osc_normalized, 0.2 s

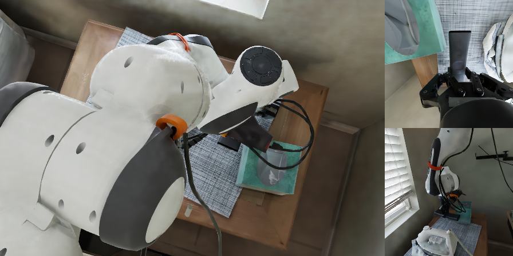R 498 -182 85, 2 -2 -100, 15 99 -1, 48. Camera 240 -131 1142, 17 5 -98, 28 -96 0

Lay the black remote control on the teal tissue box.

[0.000, -0.002, 0.187, -0.002, -0.002, 0.005, 0.81]
